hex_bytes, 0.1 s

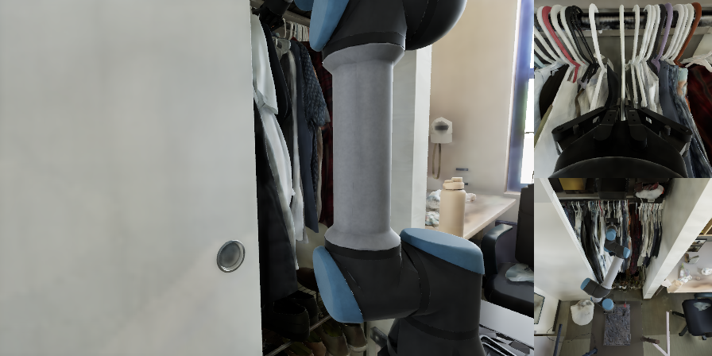R -19 -401 964, -51 44 74, 82 0 57, 6. Camera 403, 0 11 99, 100 3 0

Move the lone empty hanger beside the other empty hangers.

800800800800800800C3C
